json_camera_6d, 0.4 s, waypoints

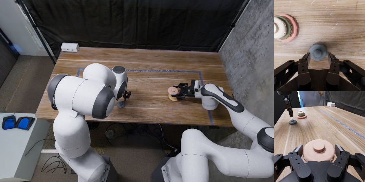R 270 -2 1239, -89 -5 45, 31 -78 54, 75. L -111 57 1196, -4 54 84, 100 2 3, 43. Camera 1114, 2 -54 -84
{"right": {"position": [0.270, -0.002, 1.239], "rotation": [-0.331, -0.620, -0.711, 0.313, -0.783, 0.537], "gripper": 0.075}, "left": {"position": [-0.111, 0.057, 1.196], "rotation": [0.001, -0.844, 0.537, 0.999, 0.020, 0.031], "gripper": 0.043}}

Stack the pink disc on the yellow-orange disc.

{"right": {"position": [0.293, 0.013, 1.262], "rotation": [-0.330, -0.613, -0.718, 0.324, -0.788, 0.524], "gripper": 0.035}, "left": {"position": [-0.117, 0.068, 1.198], "rotation": [0.015, -0.838, 0.545, 1.000, 0.023, 0.007], "gripper": 0.043}}
